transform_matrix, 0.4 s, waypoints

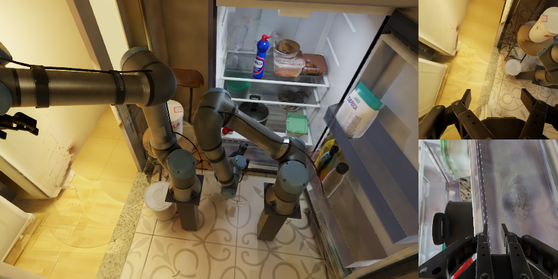R 403 -63 220, 87 -44 -21, -18 10 -98, 26. L -150 662 849, 32 5 -95, 27 -96 4, 88. Camera -538 38 1384, 64 9 -77, 14 -99 0
right matrix: -0.449 -0.183 0.874 0.403 -0.893 0.097 -0.439 -0.063 -0.004 -0.978 -0.207 0.220; gripper: 0.026
left matrix: 0.908 0.266 0.323 -0.150 0.266 -0.963 0.046 0.662 0.323 0.044 -0.945 0.849; gripper: 0.088

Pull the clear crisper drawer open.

right matrix: -0.451 -0.186 0.873 0.419 -0.893 0.091 -0.442 -0.071 0.003 -0.978 -0.207 0.216
left matrix: 0.908 0.267 0.323 -0.150 0.266 -0.963 0.047 0.662 0.324 0.043 -0.945 0.848
